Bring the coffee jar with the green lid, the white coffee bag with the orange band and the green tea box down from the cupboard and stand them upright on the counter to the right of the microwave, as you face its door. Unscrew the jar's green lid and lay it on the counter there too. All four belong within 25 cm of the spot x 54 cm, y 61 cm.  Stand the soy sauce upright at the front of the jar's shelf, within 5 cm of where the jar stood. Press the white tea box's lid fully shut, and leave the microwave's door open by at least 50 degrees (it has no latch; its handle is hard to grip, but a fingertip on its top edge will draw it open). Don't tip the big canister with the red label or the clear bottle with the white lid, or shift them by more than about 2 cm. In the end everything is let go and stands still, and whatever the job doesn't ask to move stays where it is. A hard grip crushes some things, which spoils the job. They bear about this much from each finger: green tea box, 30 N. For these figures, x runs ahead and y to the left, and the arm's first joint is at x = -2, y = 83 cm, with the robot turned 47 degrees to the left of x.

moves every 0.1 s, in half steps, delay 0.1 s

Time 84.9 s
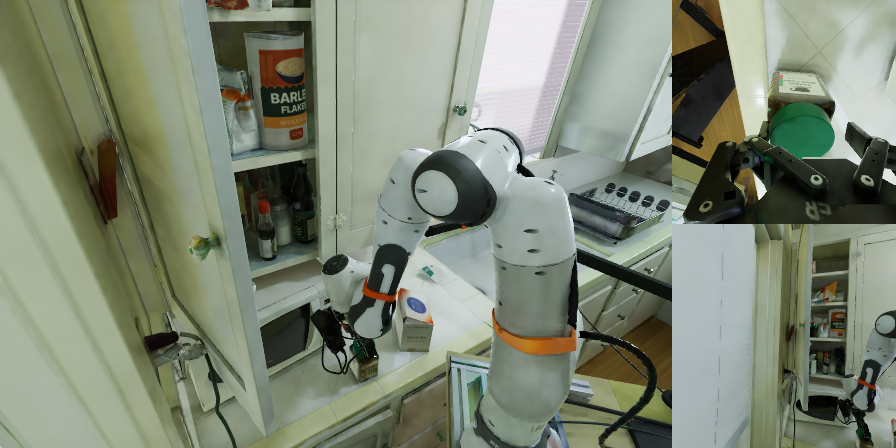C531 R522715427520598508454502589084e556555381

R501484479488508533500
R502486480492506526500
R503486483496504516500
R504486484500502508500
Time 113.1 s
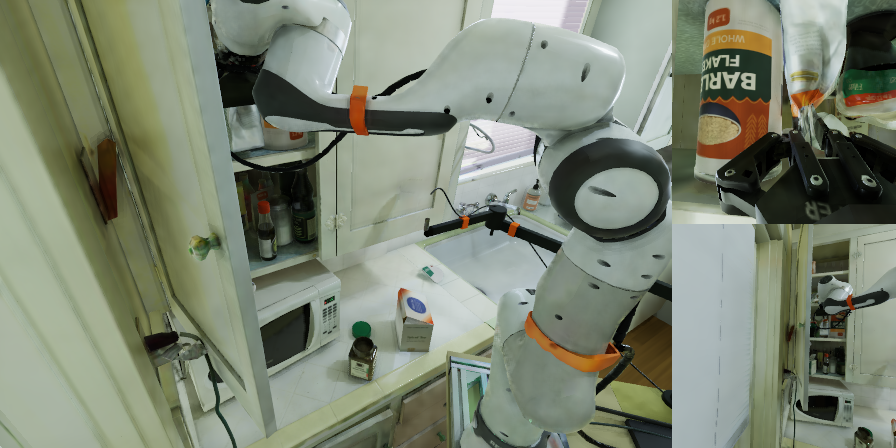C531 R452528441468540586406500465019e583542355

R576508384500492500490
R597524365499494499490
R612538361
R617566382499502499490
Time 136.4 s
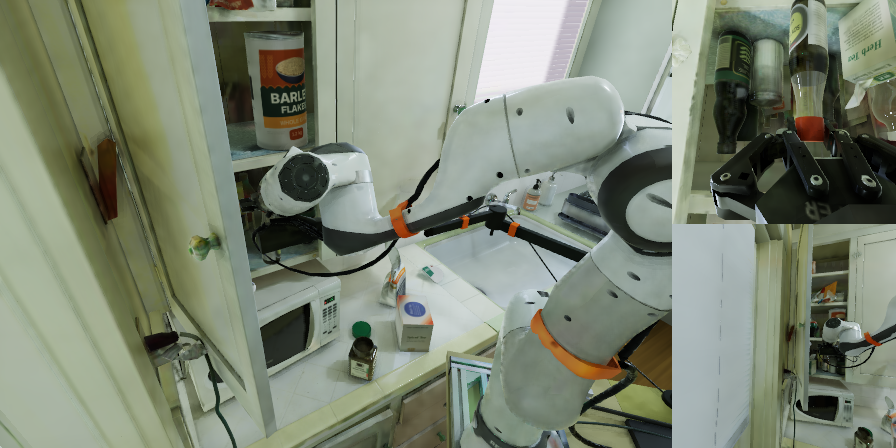C531 R460598432464553577409500458030e594542349

R496502501
R496502501
R496502501
R496502501
R496502501
R496502501
R496502501
R496500501
R496498501
R496498501
R496496501
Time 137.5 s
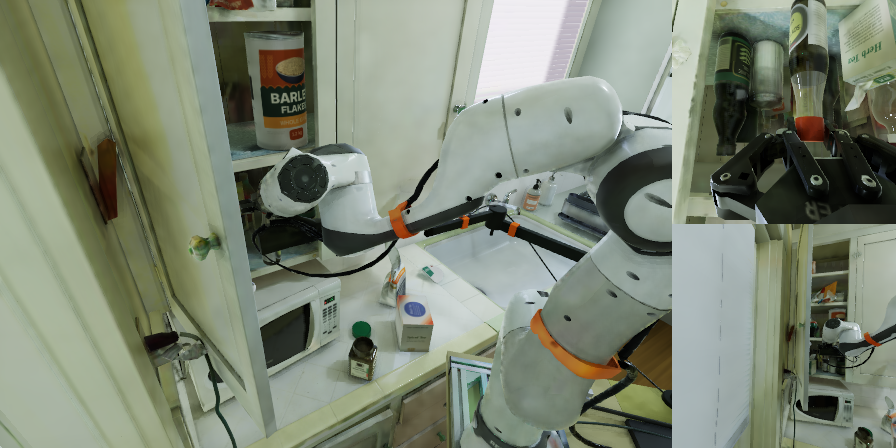C531 R460599433465553577409501458030e594542349

R496496501
R496496501
R496496501
R496498501
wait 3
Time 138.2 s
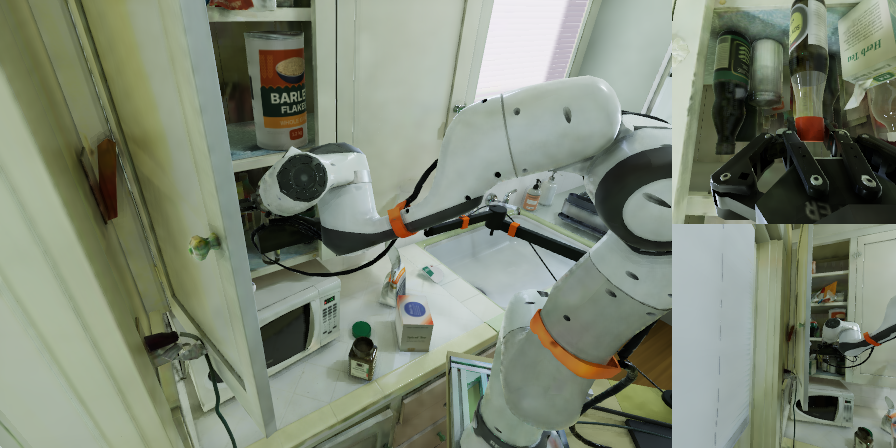C531 R460598433465553577409500458030e593542349

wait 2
R500478494500494500490
R498454490500490500490
R497408480500480500490
R497370472500472500490
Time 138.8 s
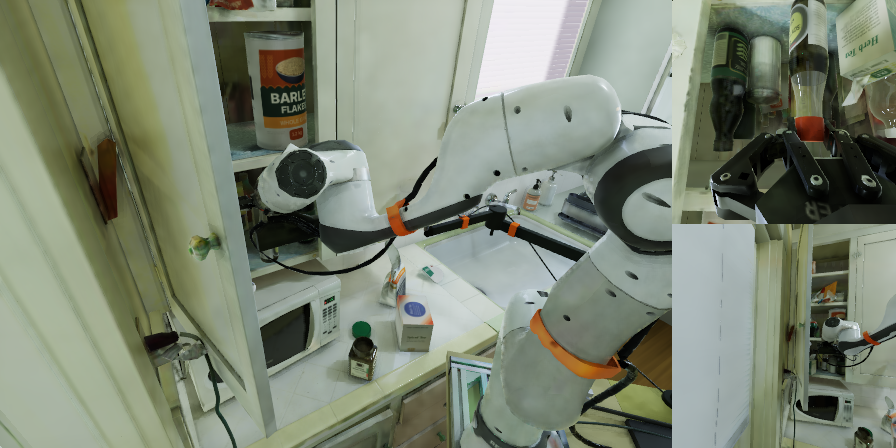C531 R458595432463553576410500457030e594542349

R499336466500466500490
R502318460500462500490
R501314459503458500490
R499316458503458500490
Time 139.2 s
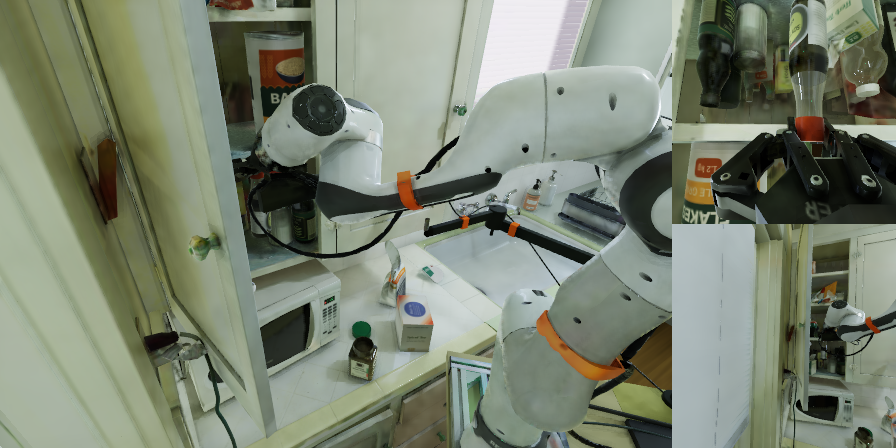C531 R457572428452553570417499444030e601543350

R498324462503460497490
R495330465501462496490
R485350475501470496490
R477368486501478496490
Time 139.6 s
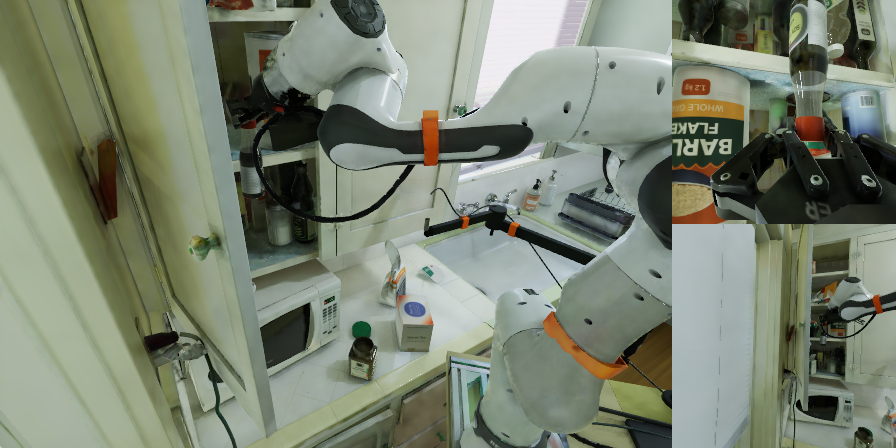C531 R456545422439552559430498429030e605544353

R461402509503494494490
R442426528503506494490
R419458555503524494490
R402480575501538496490
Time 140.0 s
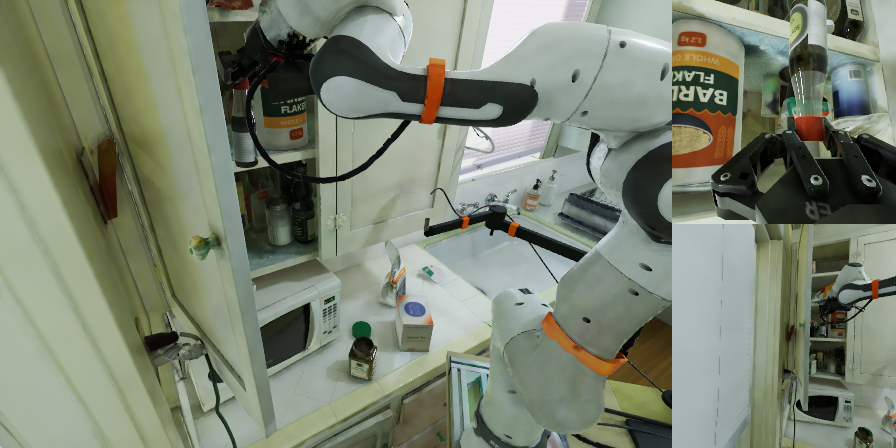C531 R454529422438553557432498427030e600543356

R398498588501546499490
R401504596506548500490
R422506583506536500490
R446506570506524500490
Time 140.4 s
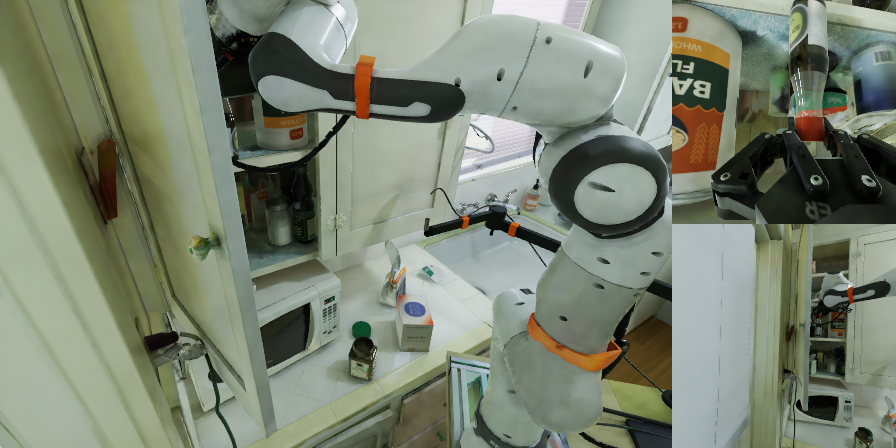C531 R441531432450555567419499441030e581543357

R473502549504514501490
R492498531504510501490
R503498520504506501490
R506504514504506501490
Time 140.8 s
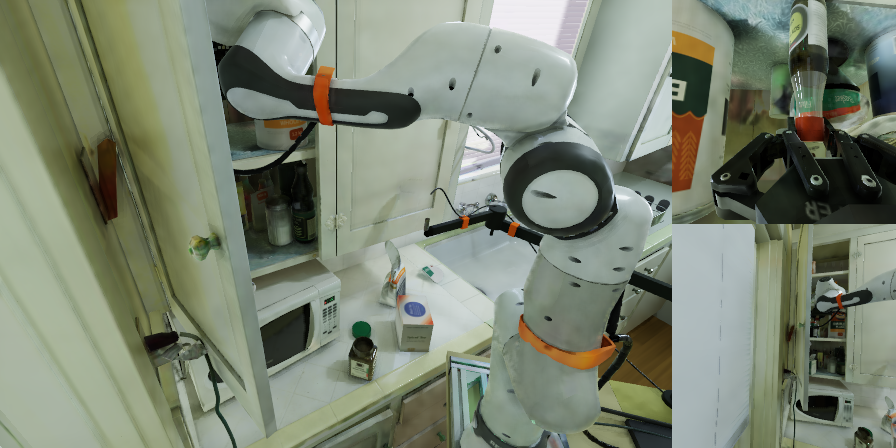C531 R435534437455555571415499447030e571544358

R507504513504504501490
R506504511
R506504511
R506504511
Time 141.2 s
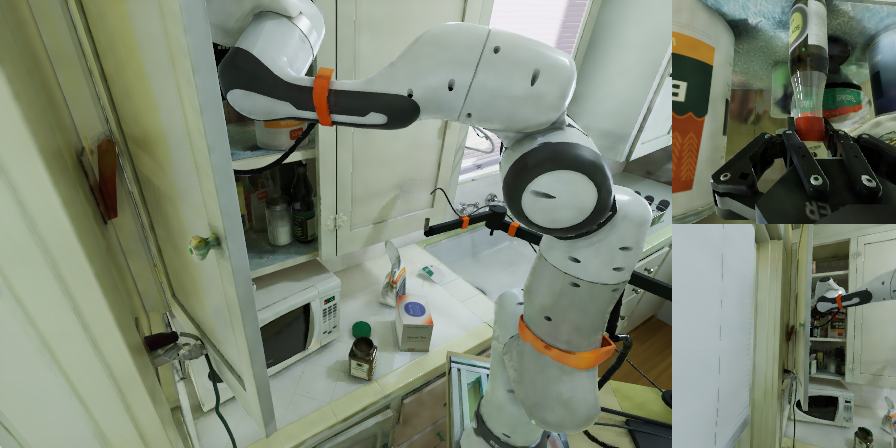C531 R435534438455554571415499448030e571544359

R506504511
R506504511
R506504508
R504504504
R501504501
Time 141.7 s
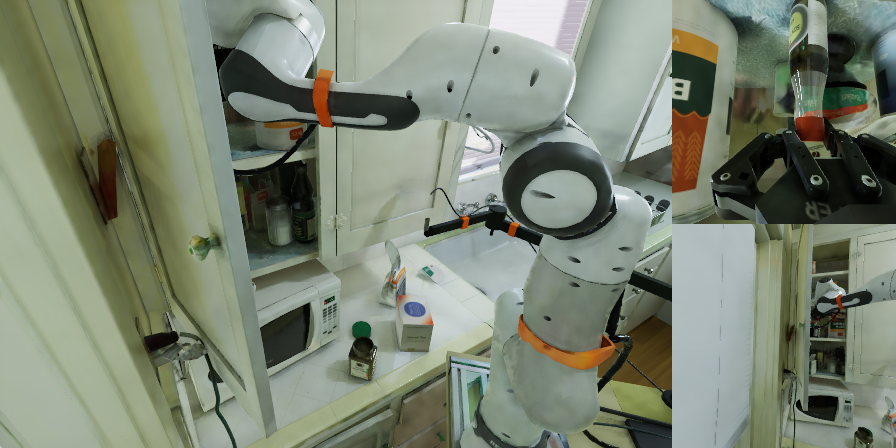C531 R436534439456553573414500449030e571544359

R501504499
R501504499
R503504497
R503504497
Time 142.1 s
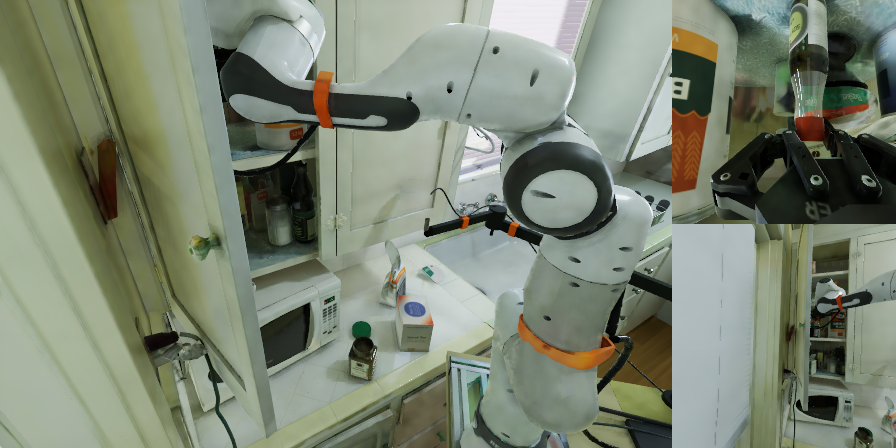C531 R436534439456553573414500448030e571544359

R501504499
R501504499
R501504499
R500504500
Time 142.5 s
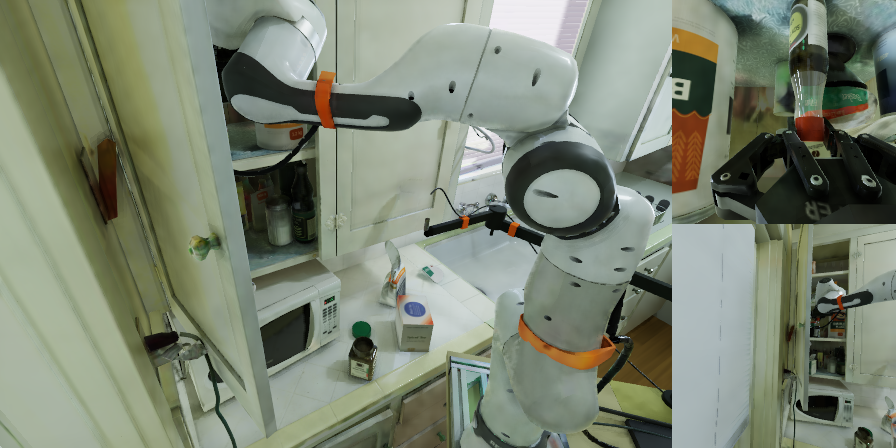C531 R436534439456552573415500448030e572544358

R500504500
R500504500
R500504500
R500504500
R500504500
R500504500
R500504500
R500504500
R500504500499500499525
R500504500499500499525
R500504500499500499525
R500500500499500499518
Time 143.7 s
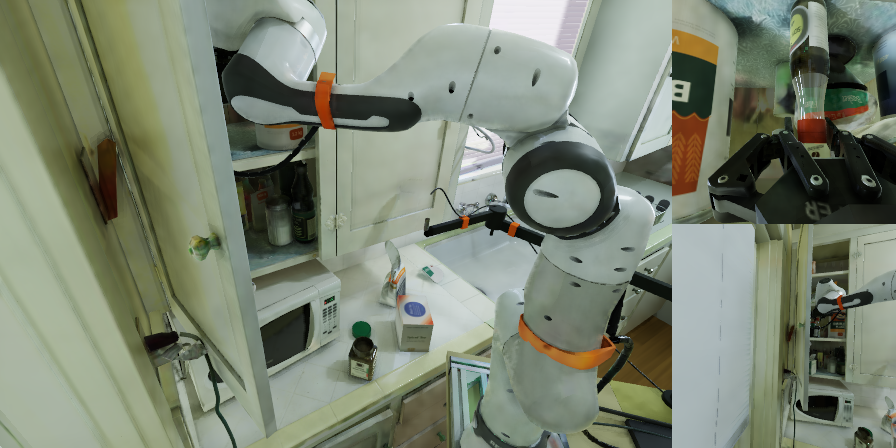C531 R436535439456553573415500448040e572544358

R501492499500500500510
R501490499
R500488500
R500490500
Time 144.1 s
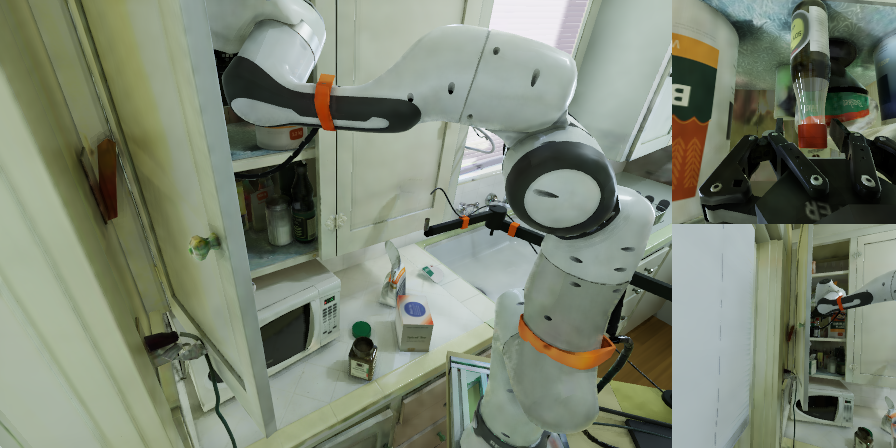C531 R436535439456553572414500448055e572544358

R499492499
R499494499
R499496499
hold
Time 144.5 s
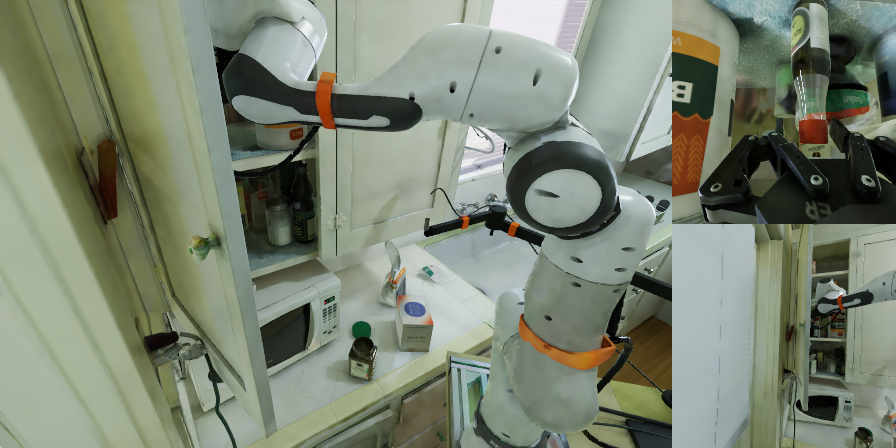C531 R437534439456553573414500448055e572544358

hold
R508500480
R519498463
R537496436
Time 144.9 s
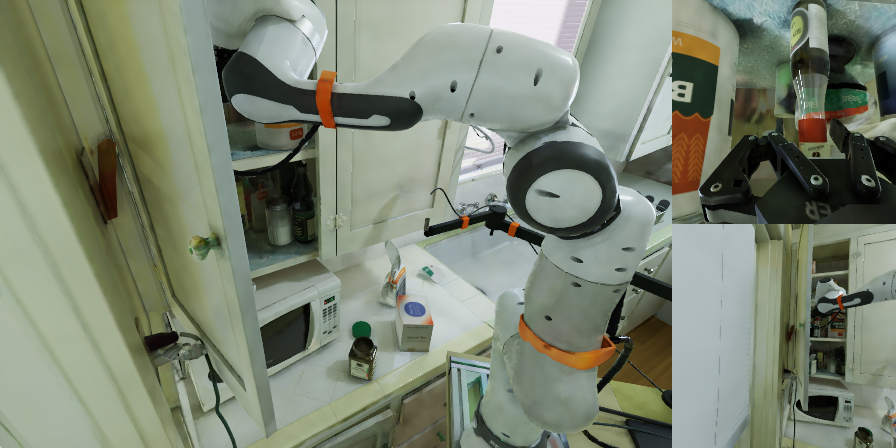C531 R437534438456553572414500448055e573544358

R554498416
R559516416501494501530
R560536424501488501530
R551574444503476503528
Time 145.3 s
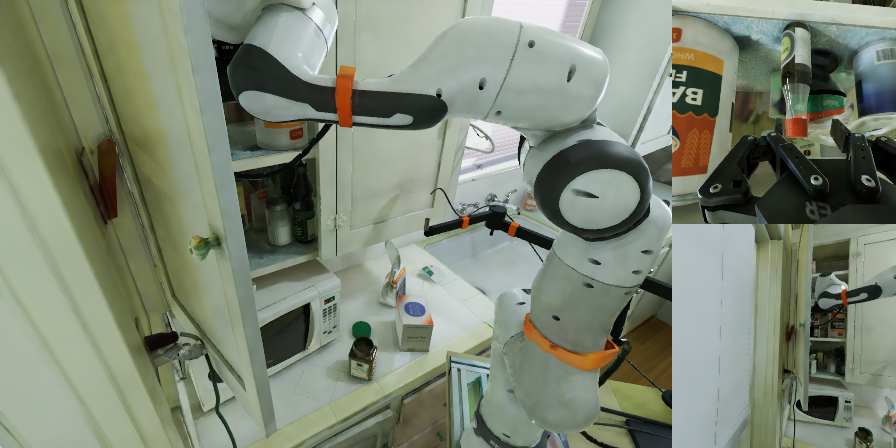C531 R441533427455554571416500446061e579543356

R542602457503466503519
R535642461503452503511
R535672461504440501500
R533692457500440500500
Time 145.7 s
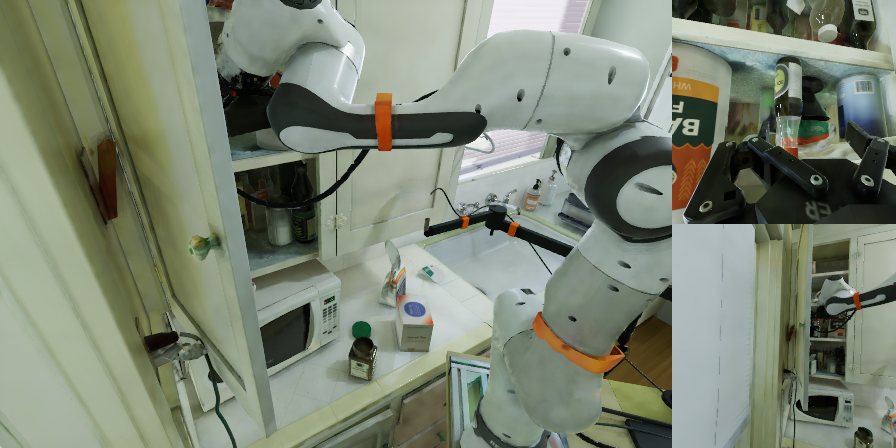C531 R444545421444554563425500433084e592542355

R535700453497444500500
R527700449494456497500
R520696447493466496500
R511690455493480496500
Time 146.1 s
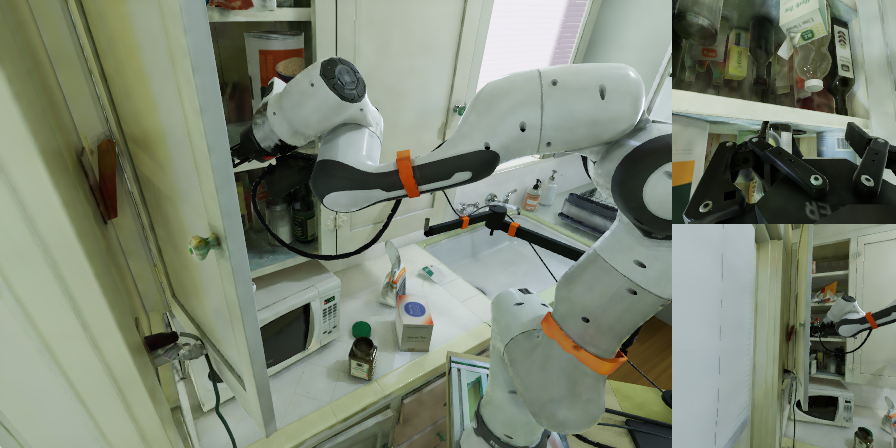C531 R446573418432555548443501418084e601543357

R502686463494492494500
R493684479491508494500
R483686489490520493500
R473680496489532492500
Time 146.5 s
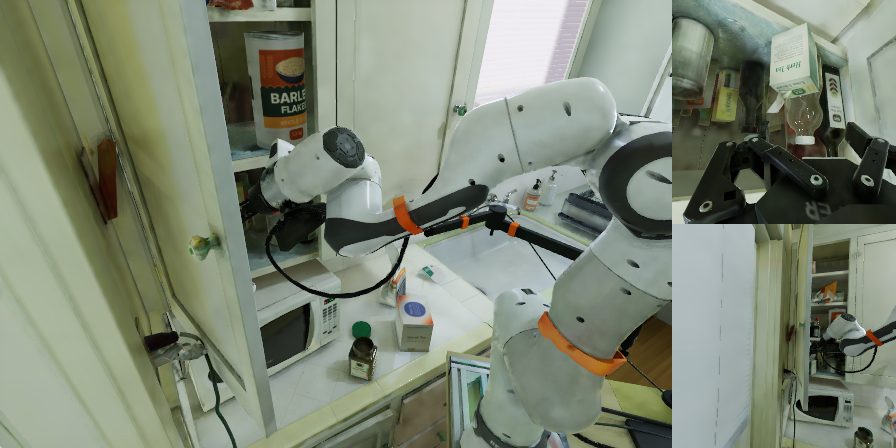C531 R447600415435561545444502417084e597543357

R467672499486538492500
R468646505487538493500
R466618509490536496500
R470582510493528499500
